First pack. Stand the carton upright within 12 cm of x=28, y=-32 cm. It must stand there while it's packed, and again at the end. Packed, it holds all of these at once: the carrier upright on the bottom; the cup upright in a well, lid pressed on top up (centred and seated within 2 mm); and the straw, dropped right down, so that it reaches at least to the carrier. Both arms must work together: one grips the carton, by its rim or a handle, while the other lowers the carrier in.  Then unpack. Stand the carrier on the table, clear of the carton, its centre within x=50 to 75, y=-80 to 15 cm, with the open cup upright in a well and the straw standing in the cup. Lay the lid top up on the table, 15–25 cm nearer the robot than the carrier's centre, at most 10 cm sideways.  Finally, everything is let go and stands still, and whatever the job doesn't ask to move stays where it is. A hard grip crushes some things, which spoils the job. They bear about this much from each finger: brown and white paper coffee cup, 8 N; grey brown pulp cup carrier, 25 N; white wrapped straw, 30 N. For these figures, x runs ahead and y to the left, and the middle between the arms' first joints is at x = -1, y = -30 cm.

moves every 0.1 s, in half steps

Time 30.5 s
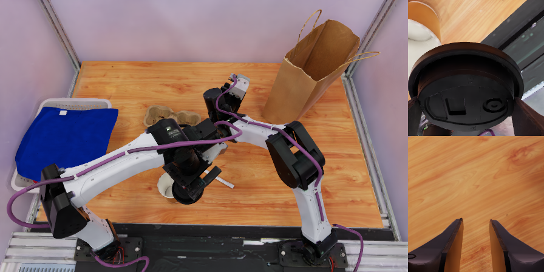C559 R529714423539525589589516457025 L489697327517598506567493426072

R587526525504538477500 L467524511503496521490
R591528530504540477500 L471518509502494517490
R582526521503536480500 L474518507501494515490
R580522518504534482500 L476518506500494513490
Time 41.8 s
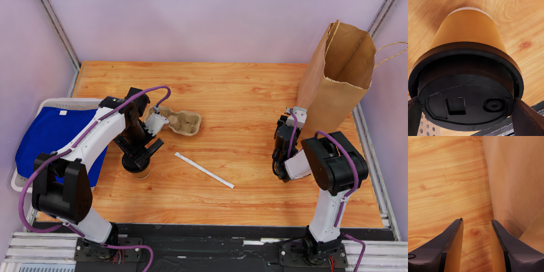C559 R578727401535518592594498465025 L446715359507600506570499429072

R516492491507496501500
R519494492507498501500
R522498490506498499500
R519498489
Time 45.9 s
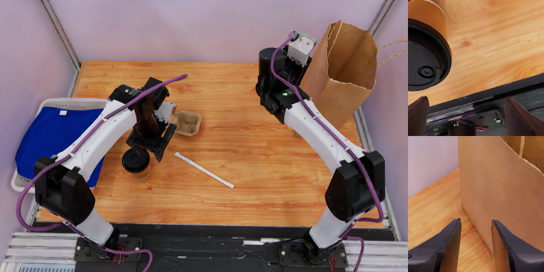C559 R572660409567512573574500433033 L461701355507599509591497460062

R519430489490528494511 L528488505507464505500
R519440485492524493500 L521488505507470505500
R547460481493524492500 L523488508508466502500
R577486478492526490500 L524488510508464502500
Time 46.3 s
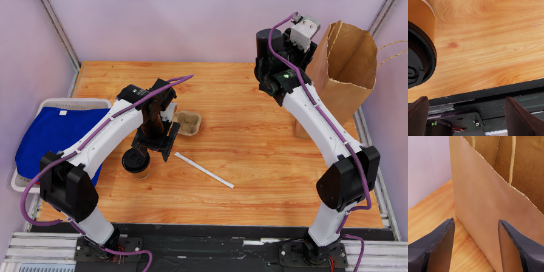C559 R574651410573512567568500427039 L465702355505600508596498473062

R597492486495528491500 L528490510510460501500
R579492486495524491500 L536494512511454503500
R542492486498514492500 L542498514511448503500
R509494488497506495500 L545502519511442503491
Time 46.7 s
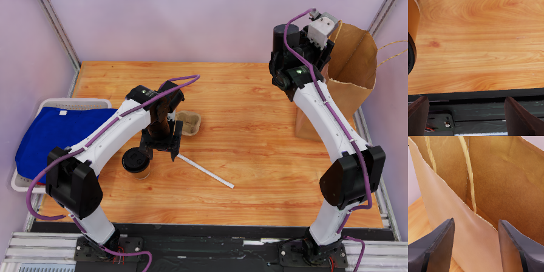C559 R586651410580511559560497420039 L470704355502600508600499492061

R498496488 L546504522513440502491
R498492488 L545504523513438502494
R498492488 L545502523513436502500
R498492488 L544502526513436502500
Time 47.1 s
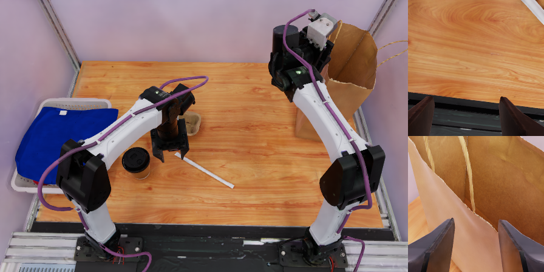C559 R586651409580511559559497420039 L477708356498600507598501519053

R497492490 L541506525513436502500
R497494490 L536508528514436504493
R501494493 L534510529514438504493
R502494495 L528512535514438504494
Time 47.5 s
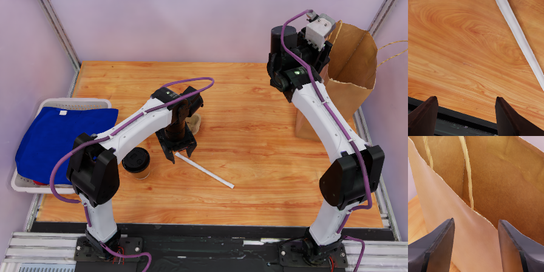C559 R586651409581510558559495419039 L482712359494600506589502545047

R503492496 L525514537514438504500
R503492496 L506522545514438504490
R501492497 L495524549514442504491
R501492497 L490516544514454504493
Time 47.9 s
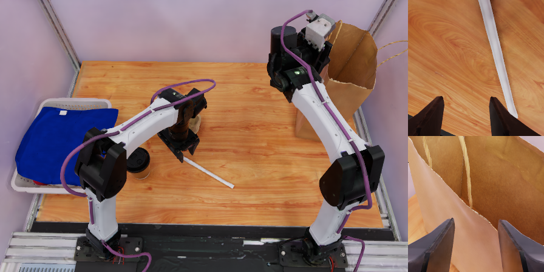C559 R586651408581511558559495419039 L485718363492600505574502567037

R501490497 L477514542513462507492
R502492499 L472514536509470509492
R500494500 L471514530508476510495
L470516525508480510500
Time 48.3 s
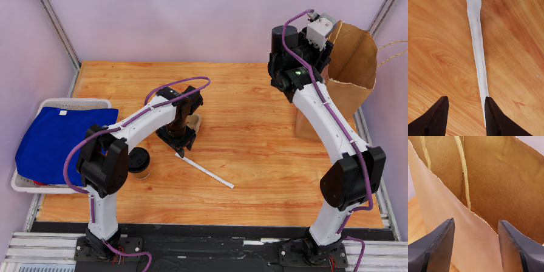C559 R586650408581510558559495419039 L483720368492599506565501576030

L472514520505482509500
L473510517505484509500
L475508516505486509500
L474508514505486509500
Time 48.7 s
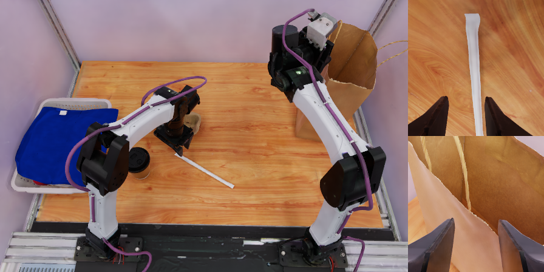C559 R586650408581510558559496419039 L482722370491599506560501580030

L475508513505488509500
L477506508505490509500
L481504506505492509500
L481500503505494509500
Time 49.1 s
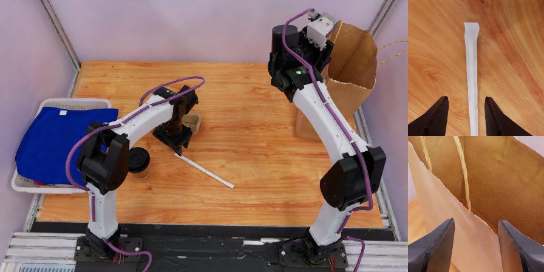C559 R586650408581510558559496419039 L481724371491599506557500582030

L483496502505496509500
L483496502503496510500
L482496501503496510500
L485496501503498510500
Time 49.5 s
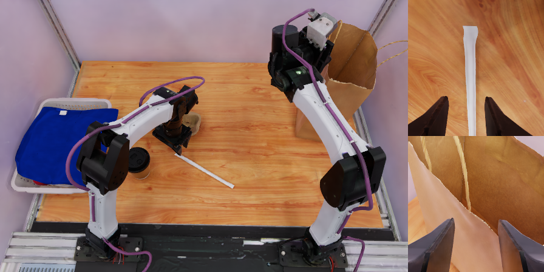C559 R586650408581510558559496419039 L480724372490599507556500583030

L487496500504498507500
L490496499
L495496496
L498494496
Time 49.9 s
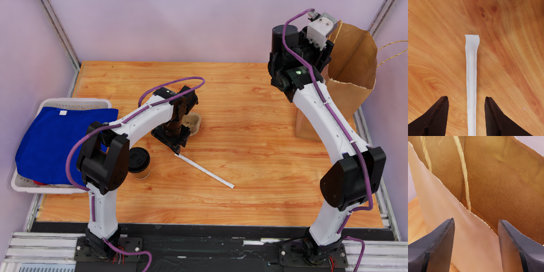C559 R586650408581510558559496419039 L479724373487599508555501583030

L500494496
L503494496
L503494496
L504494498
L504494498
L502494499
L502494499
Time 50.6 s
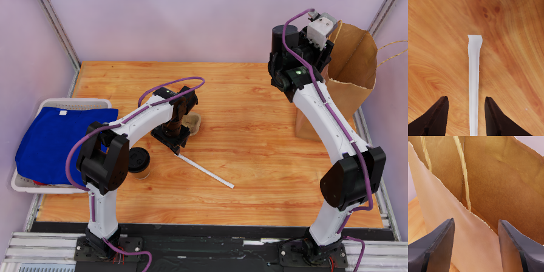C559 R586650408581510558559496419039 L478724372486599508555501583030

L502496499
hold
hold
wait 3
L507524501
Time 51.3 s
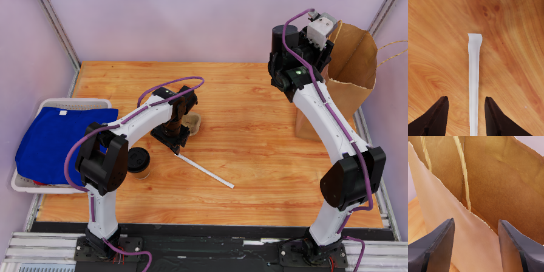C559 R586650408581510558559496419039 L478723372487599508555501583030

L512546500
L515564503
L520574507
L522574511
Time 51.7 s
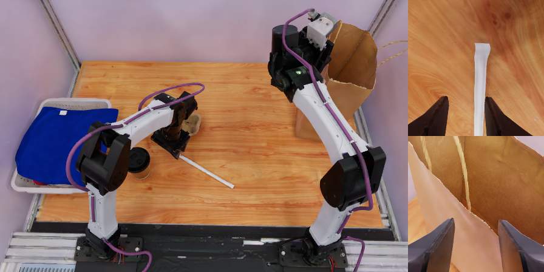C559 R586650408581510558559496419039 L478730371486599507556502583030

L518572513
L516566512
L514560513
L512548509
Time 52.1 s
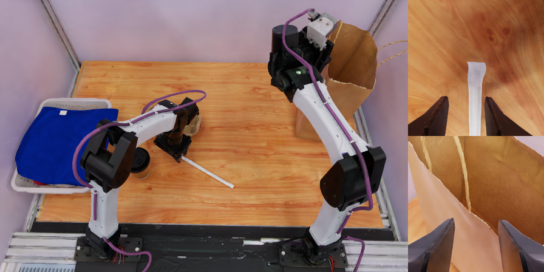C559 R586650408581510558559496419039 L479737371486599508556501583030

L511536508
L510526506
L507520505
L506520503
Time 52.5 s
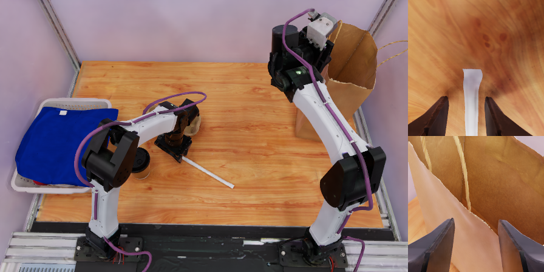C559 R586650408581510558559496419039 L479739372487599509555500583030

L505518502
L504514500498500501475
L504512500498500501475
L504514498496500502483
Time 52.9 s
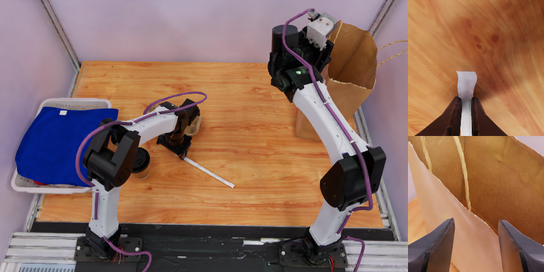C559 R586650408581510558559496419039 L480739373488599510555498583008

L500512496
L500512496
L500512496
L500512496
L500512496
L500502496
L500490496
L505456493496504502500
L510422492496508502500
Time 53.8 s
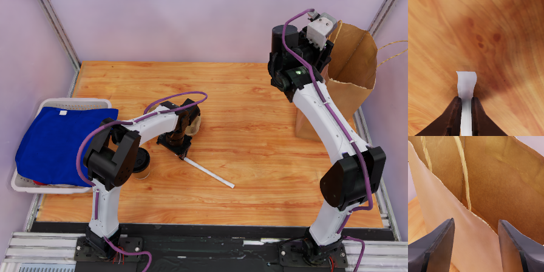C559 R586650408581510558559496419039 L480738372487599509555500583008

L517402489498522501500
L520392487502536499500
L509410479502548499500
L500420475502556499500
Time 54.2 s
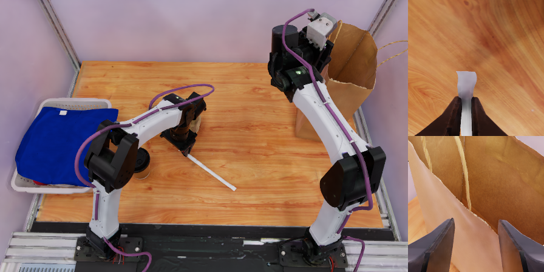C559 R586650408581510558559496419039 L484729371487599509566501575008

L494430481504558498500
L492438486505560497500
L493444488506562494500
L492450486506564494500
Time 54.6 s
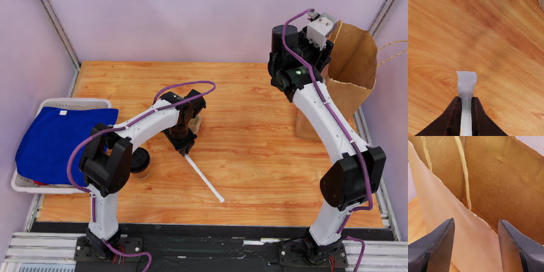C559 R586650408581510558559496419039 L483724369490599512583501556008

L490456485504564495500
L491462487506564494500
L491466491506564494500
L490470494508564493500
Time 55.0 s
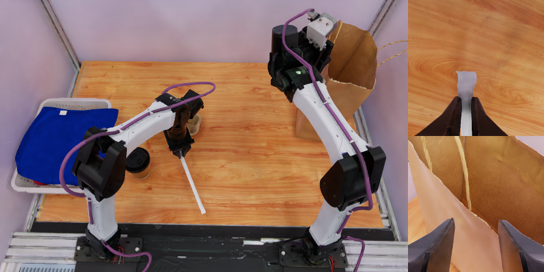C559 R586650408581510558559496419039 L481722366494599513595502531008

L489472501508564493500
L488476507508562493500
L484486516508562493500
L479496525506562494500
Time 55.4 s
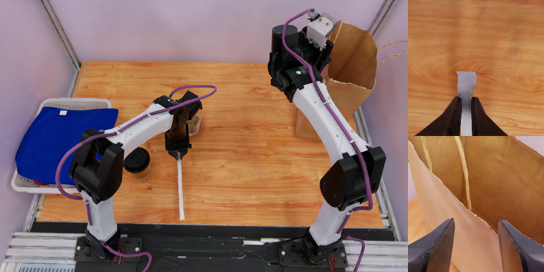C559 R586650408581510558559496419039 L479723365498599514600501504008

L470516541506558494500
L468528554504552495500
L469540556503546496500
L478534544501534497500
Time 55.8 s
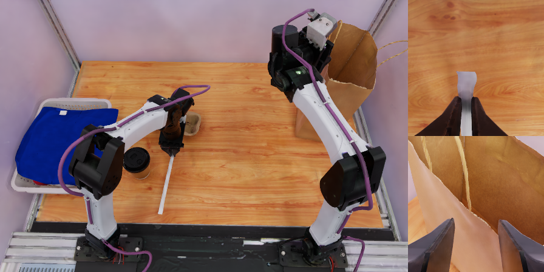C559 R586650408581510558559496419039 L474728371501599513598502483008

L488534532503526496500
L494526526504520495500
L496526523503516494500
L495526523503512494500
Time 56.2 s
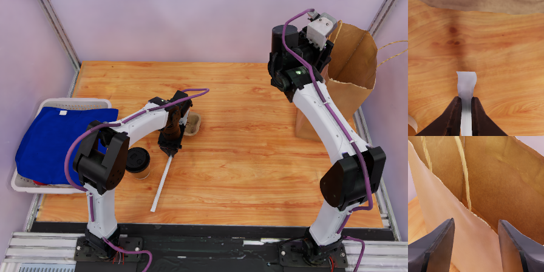C559 R586650408581510558559496419039 L473734373501599513597502474008

L494522522503510494500
L494516519504508495500
L498512517504506495500
L499512514504506495500
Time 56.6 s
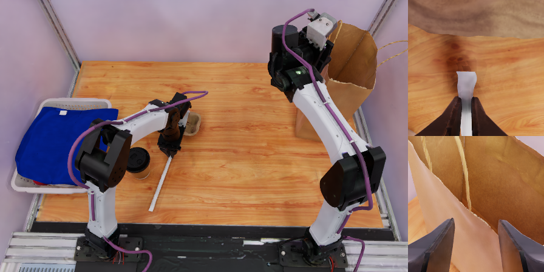C559 R586650408581510558559496419039 L472737374502599513596502472008

L499514514502504495500
L498512513502504495500
L500508512502502495500
L500502512504502495500
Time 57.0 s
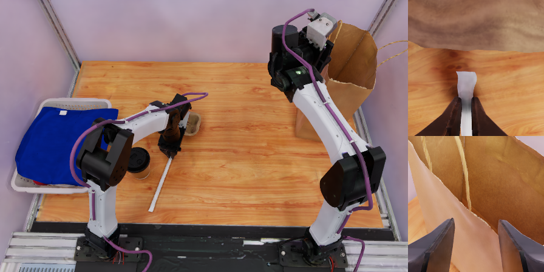C559 R586650408581510558559496419039 L472739374502599512596502471008

L500502512504502495500
L499500510
L500500512504502495500
L500500512
L500500512504502495500
L500500512504502495500
L498500505501502497500
L500500500500500500500
L500500500500500500522
L500500500500500500522
L498500501500500500518
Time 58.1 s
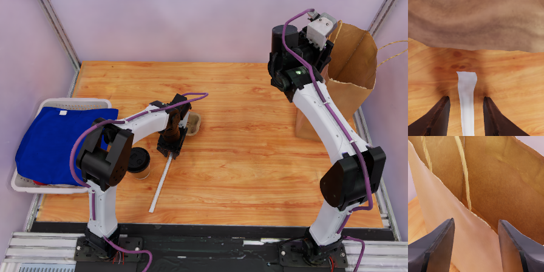C559 R586650408581510558559496419039 L471739374501599513596503471028

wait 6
L504478500
L504458500
L502416504499504498500
L500372512502508499500
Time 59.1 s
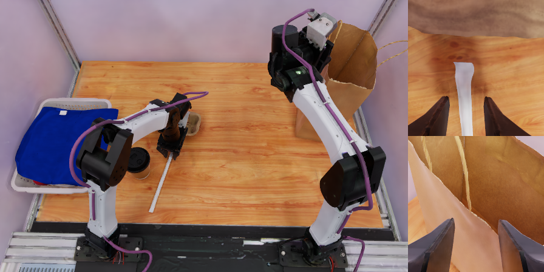C559 R586650408581510558559496419039 L472736373501599510596502471029

L495380528504524500500
L485406531503538501500
L472440529500550504500
L467460532498556505500
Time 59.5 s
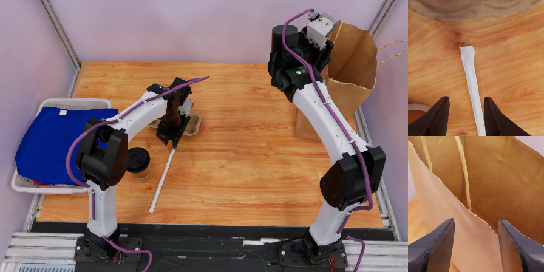C559 R586650408581510558559496419039 L473725378505599511590501457029

L470472537499560507500
L473478538499562507500
L475476538501562506500
L476472543502562504500
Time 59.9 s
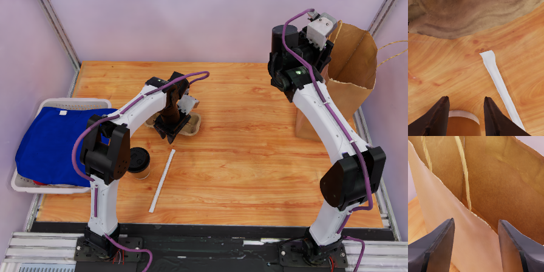C559 R586650408581510558559496419039 L470724383505600508576501435029

L474470544502562504500
L476472543502562504500
L475474541500564504500
L475474538500564504500
